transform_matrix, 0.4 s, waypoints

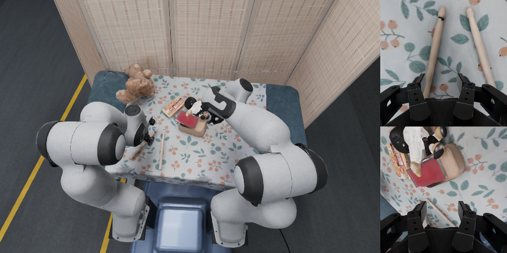R 437 -109 235, 7 42 -90, -69 -64 -35, 50. L 354 224 76, 1 1 -100, -36 -93 -1, 50. Camera -153 -41 1196, 48 1 -88, 4 -100 1
right matrix: 0.723 -0.687 0.071 0.437 -0.646 -0.635 0.424 -0.109 -0.246 -0.352 -0.903 0.235; gripper: 0.050
left matrix: 0.933 -0.360 0.008 0.354 -0.360 -0.933 0.009 0.224 0.004 -0.011 -1.000 0.076; gripper: 0.050

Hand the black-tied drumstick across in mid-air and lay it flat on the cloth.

right matrix: 0.829 -0.549 0.109 0.449 -0.535 -0.721 0.440 -0.105 -0.163 -0.423 -0.891 0.228
left matrix: 0.868 -0.496 0.002 0.327 -0.496 -0.868 0.002 0.257 0.001 -0.003 -1.000 0.082
